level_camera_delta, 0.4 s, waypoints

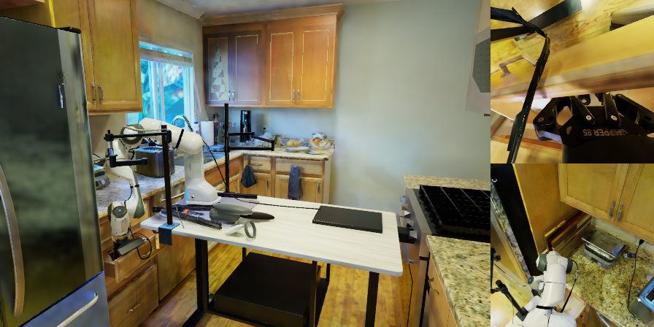R -667 855 1585, -18 92 34, -65 15 -74, 48. Camera 578, 0 20 98, 100 0 0

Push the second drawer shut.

R505413466495508493500
